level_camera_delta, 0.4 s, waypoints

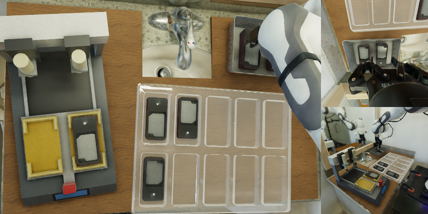R 462 768 218, 3 100 0, -99 3 11, 69. Camera 868, 23 97 7, 97 -23 0

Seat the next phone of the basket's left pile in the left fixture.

R496511507500499503499
